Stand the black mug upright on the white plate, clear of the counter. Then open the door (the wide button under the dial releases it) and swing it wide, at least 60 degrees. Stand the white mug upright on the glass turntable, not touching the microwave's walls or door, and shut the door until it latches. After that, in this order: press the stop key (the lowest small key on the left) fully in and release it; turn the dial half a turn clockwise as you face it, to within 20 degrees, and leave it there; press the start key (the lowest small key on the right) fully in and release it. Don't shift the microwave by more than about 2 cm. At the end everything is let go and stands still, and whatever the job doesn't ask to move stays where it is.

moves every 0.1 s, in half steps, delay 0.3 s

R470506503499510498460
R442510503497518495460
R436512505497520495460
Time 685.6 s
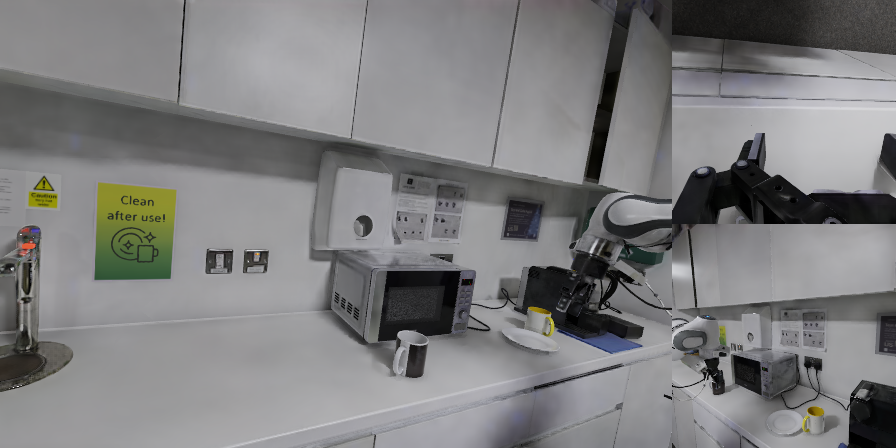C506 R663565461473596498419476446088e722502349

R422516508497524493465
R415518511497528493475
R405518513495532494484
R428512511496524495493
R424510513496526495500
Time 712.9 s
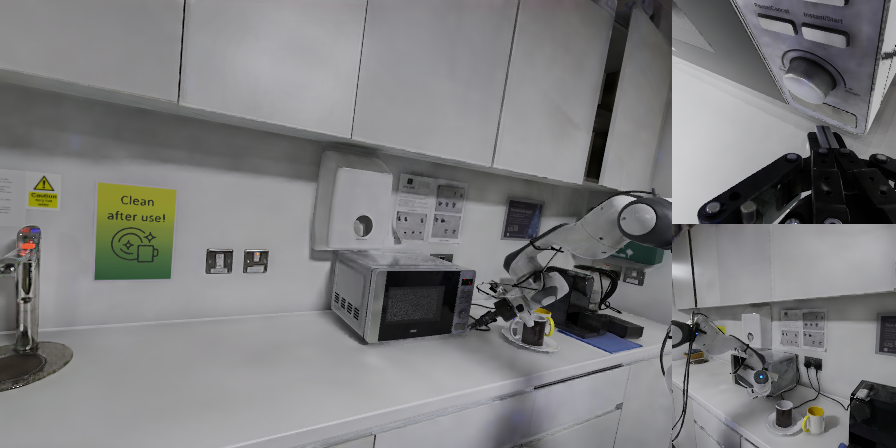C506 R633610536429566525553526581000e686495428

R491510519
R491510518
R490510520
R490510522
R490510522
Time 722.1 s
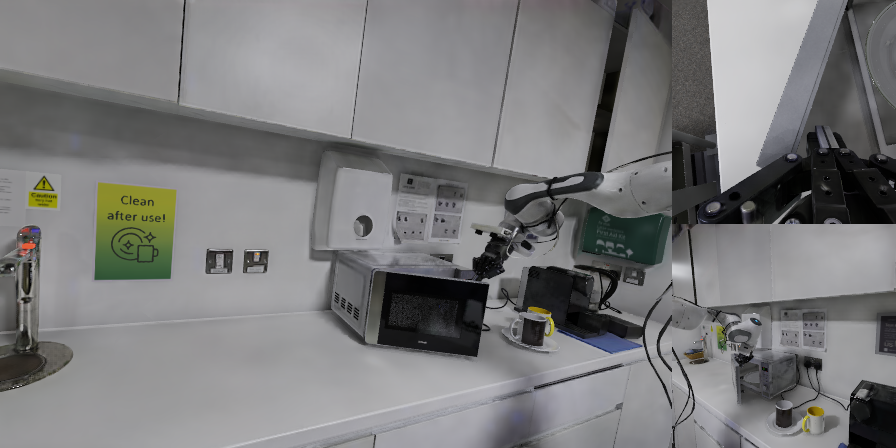C506 R618561501447583483470501596000e690486400

R482494427
R476494425499506503500
R471494414499506503500
R474494435499506503500
R471492432499508503500
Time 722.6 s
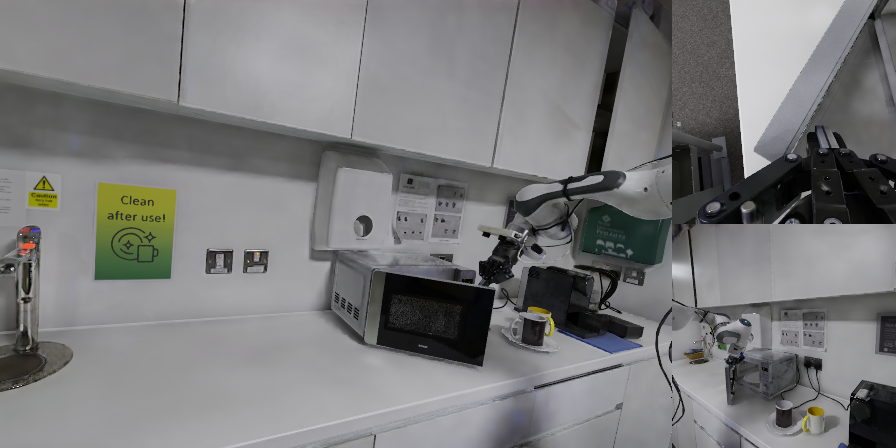C506 R616562487447583483469500595000e693485388

R465492428499508503500
R458492418498508501500
R464492437498508501500
R462492436498508501500
R456492434499508503500
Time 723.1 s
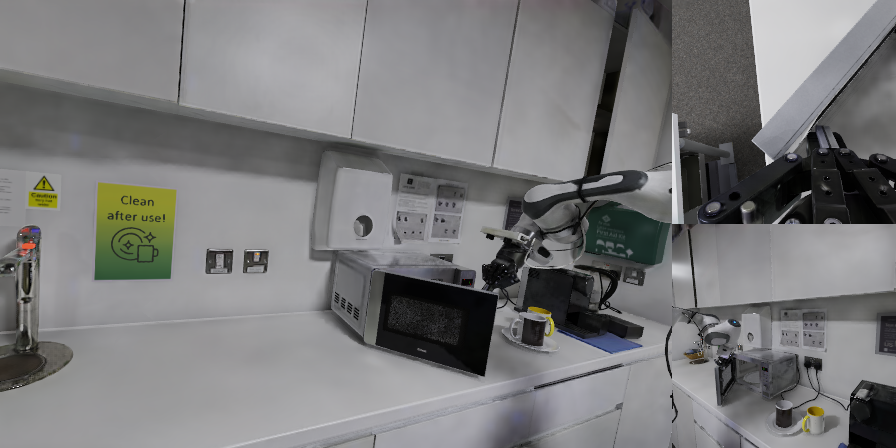C506 R612562474446583482468500595000e696486378

R449492429499508503500
R457492445499508503500
R459492449499508503500
R461492459499508503500
R460492461498508501500
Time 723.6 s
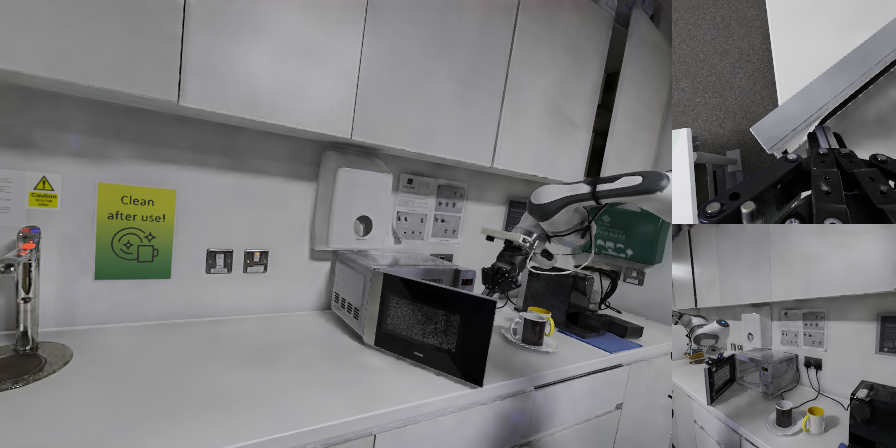C506 R605562461447583482468500595000e699488370

R463492467498508501500
R464490470498508501500
R469490477496508502500
R472490482497506503500
R474492486497506503500
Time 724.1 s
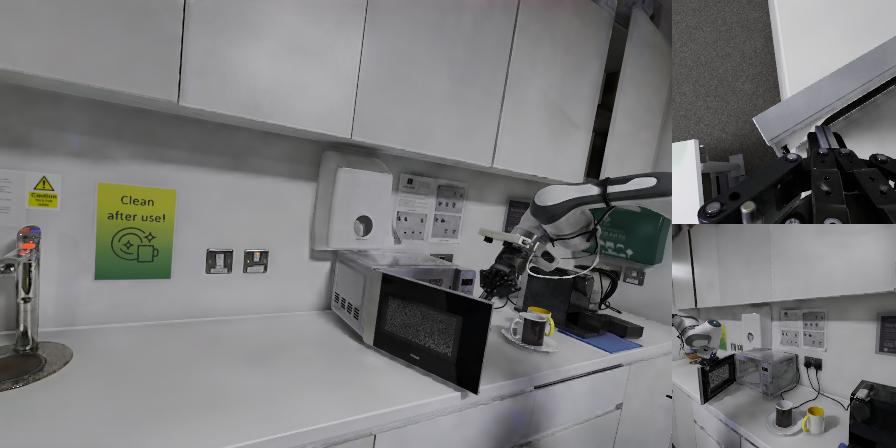C506 R601562453447583483469499595000e701489365

R472492487497506503500
R471492485496506502500
R473490484498508501500
R475490489498508501500
R480490494498508501500
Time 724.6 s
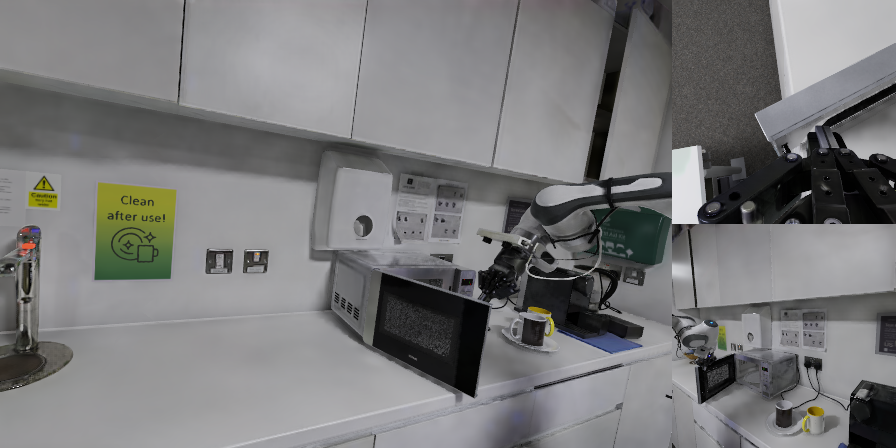C506 R599562450446583483469499595000e701490364

R483490497497506503500
R484490499497506503500
R484490499497506503500
R484490499497506503500
R487492500
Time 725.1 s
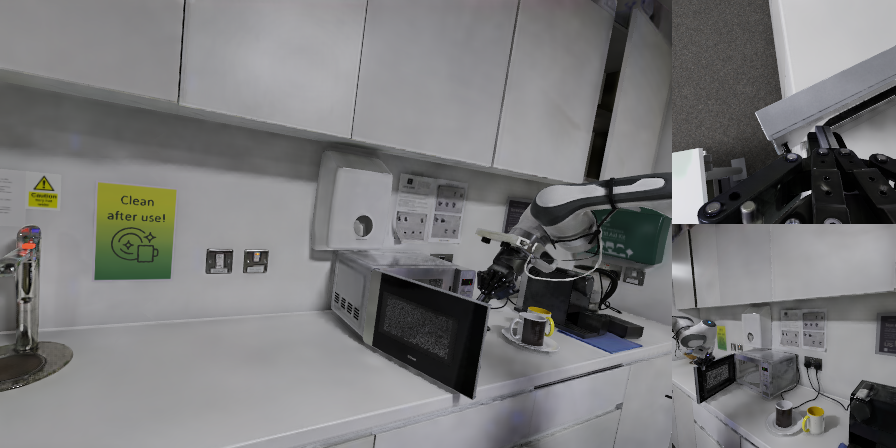C506 R597562449447583484469499595000e701490363

R491494500
R494496501
R496496502
R498496501
R499496503
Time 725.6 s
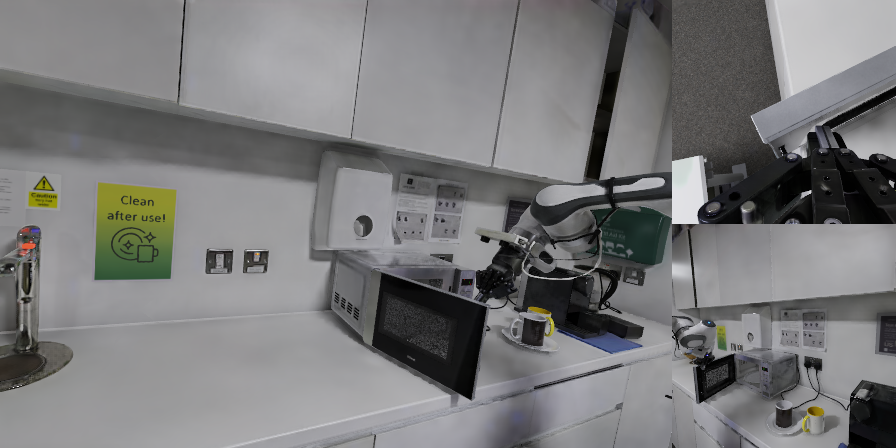C506 R596561449445582484472500596000e701490363

R499496503
hold
hold
hold
hold
hold
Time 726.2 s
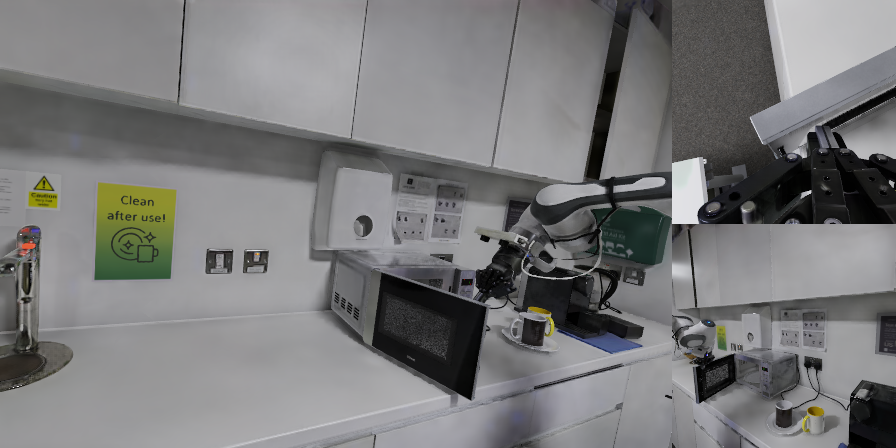C506 R596561449445582484472500596000e701490363

hold
R523502522
R543502542
R550504545
R562508553499504503536
R569512554500508504536
R578516559502512508533
R565518540501508506524
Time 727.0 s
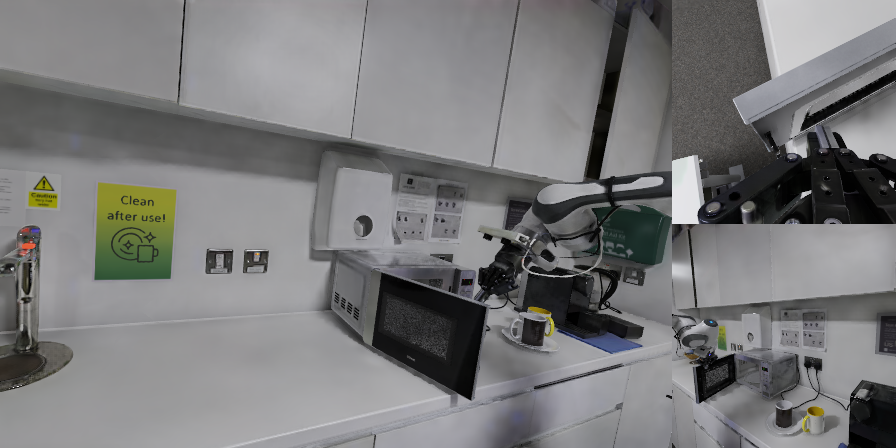C506 R600560455443581487476499597003e701490363

R564520539502512510515
R566520542504518514506
R573520548506522517500
R579520552507526519500
R582520553507528519500
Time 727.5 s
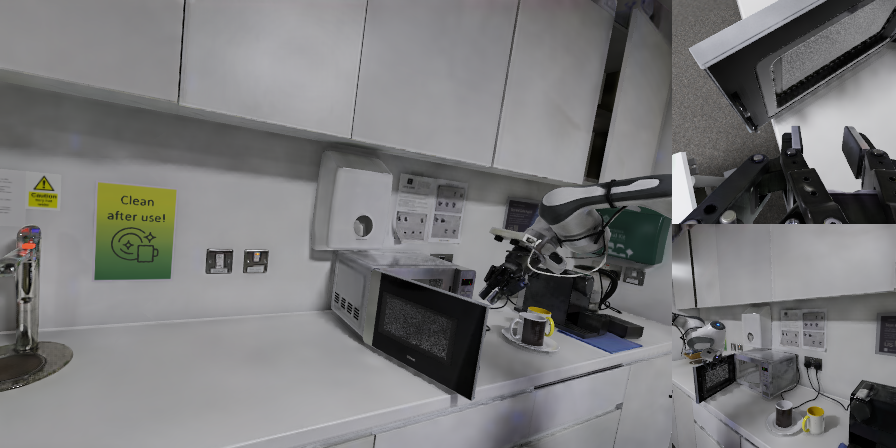C506 R611561466438578492487500599036e701490364

R581520551507528519500
R579520552508528518500
R579522552508528518500
R579522552508528516500
R579522552508528516500
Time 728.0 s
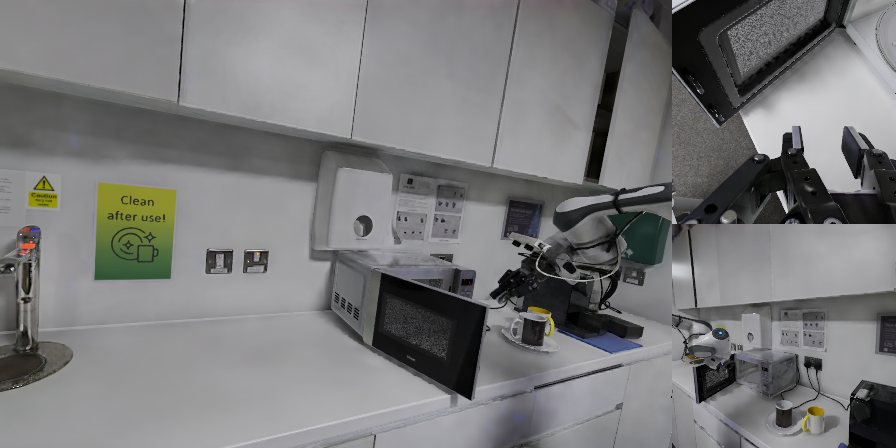C506 R625563478429570506507498600036e702491362

R580522553508528516500
R578524554508530516500
R557522538505520511500
R557526538506520508500
R560526545506522508500
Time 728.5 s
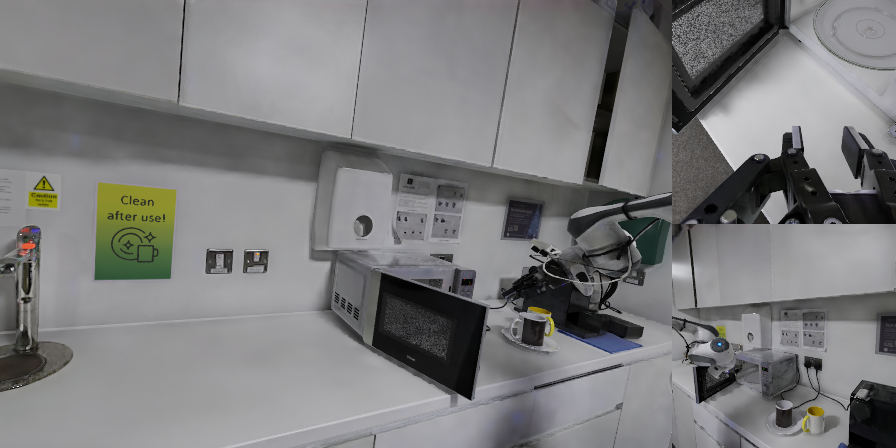C506 R639564490425562523528498596036e703491362

R572528555507526510500
R560528543505518506500
R560530545505520506500
R563530550505522506500
R572530559506526508500
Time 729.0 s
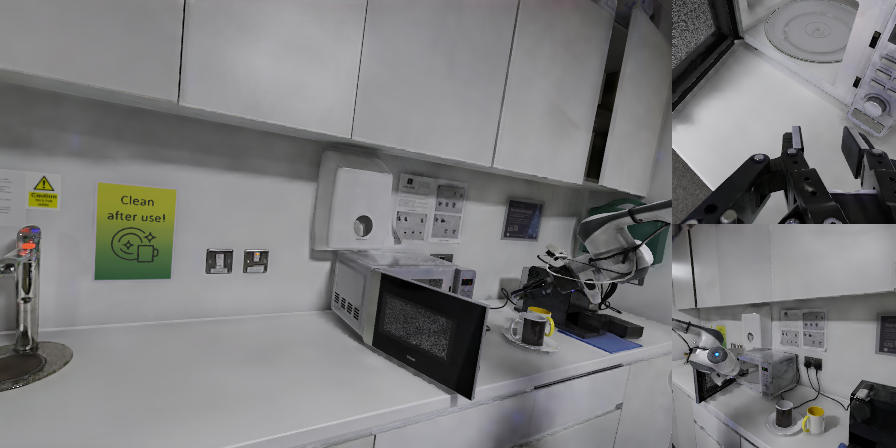C506 R649566499425555536543498590036e704490365

R559526546504518505500
R561526551506520504500
R564524558506522504500
R572524566508526503500
R558524555505520502500
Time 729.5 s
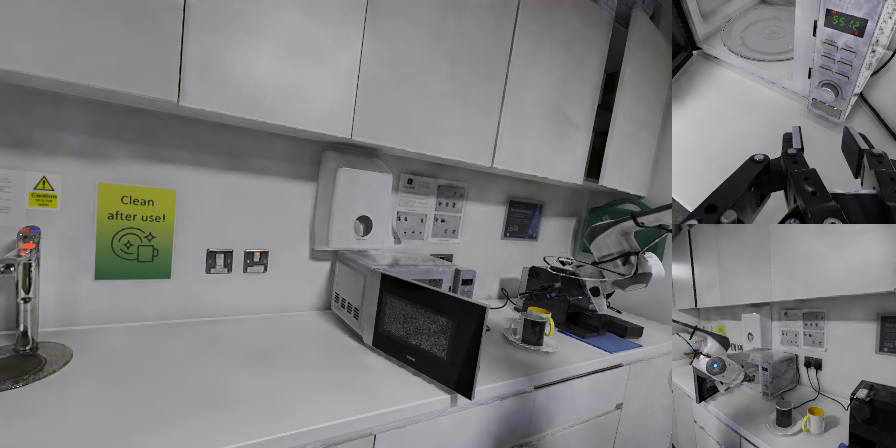C506 R660568507428550548556500583036e704489369

R561526556504520500500
R565526560506522499500
R575526567507526501500
R560526554506520499500
R564528556505520497500
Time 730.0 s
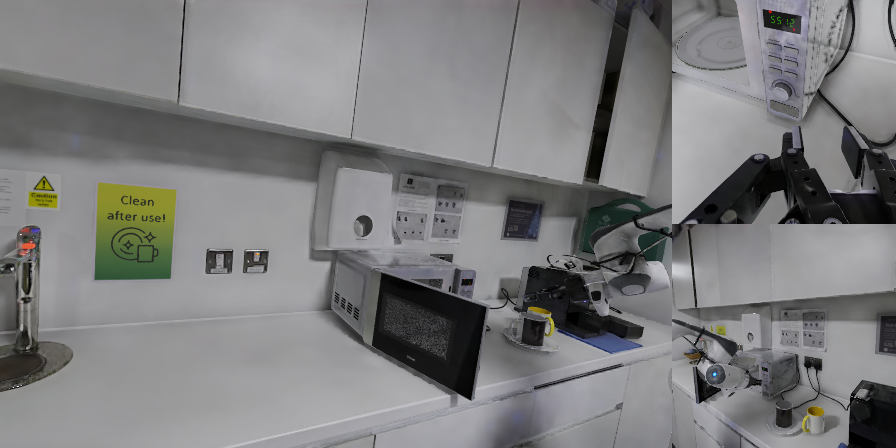C506 R671570517434545561568501573036e703487376

R568528561505524497500
R578528568505526497500
R563528555503520497500
R565530556503522497500
R570530560503524497500
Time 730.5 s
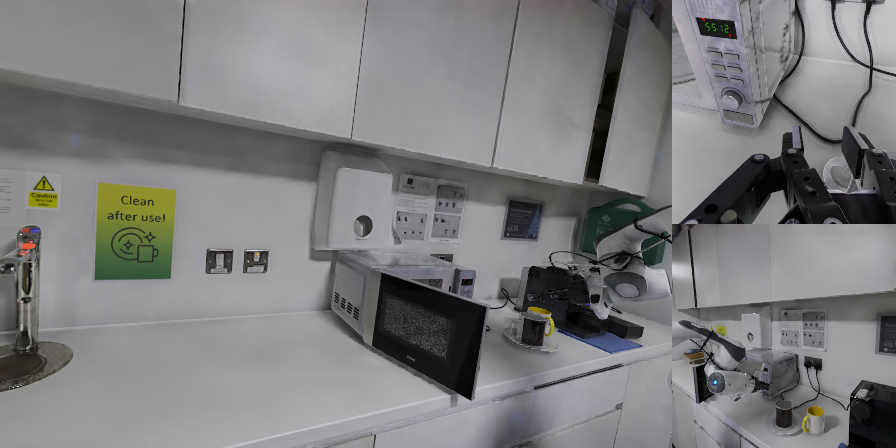C506 R682571527443540572579501562036e702486384

R579532565505528497500
R564530552505522496500
R566536553502522495500
R571540553502524495500
R581544560502528495500
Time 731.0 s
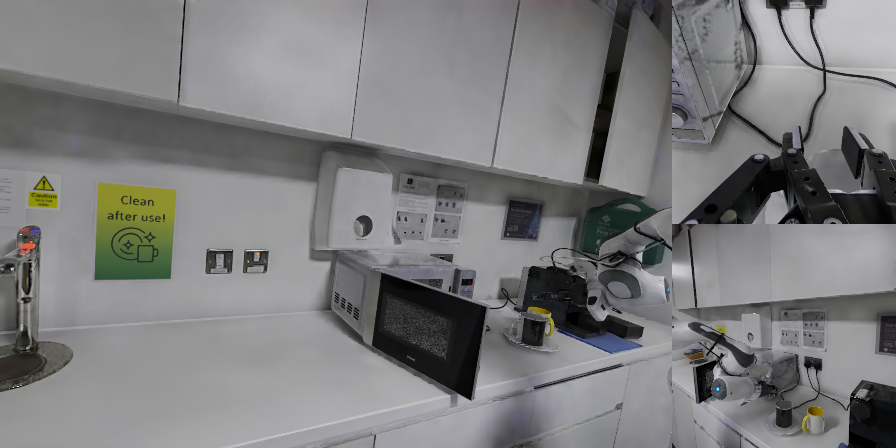C506 R693573537454536581587502549036e701486393

R566542547501522493500
R567552544498522492500
R569558543499524494500
R576566544499526494500
R562558535498520492500
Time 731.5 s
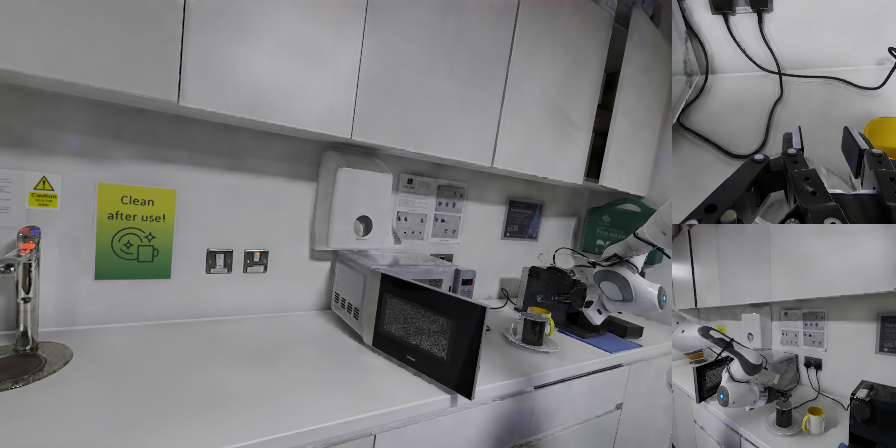C506 R704577546466534588593503536036e699487403

R556558531498518492500
R550554527498516492500
R546552523498514492500
R542548520498512492500
R536542516499510494500
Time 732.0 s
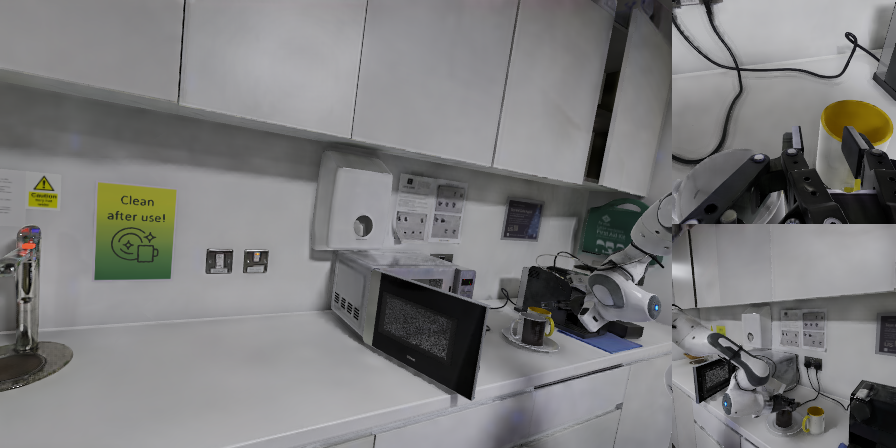C506 R714585552479534592598503522036e698489413

R530534513499508494500
R525530511499506494500
R523526507499504494500
R521524508501504493500
R523524507501504493500
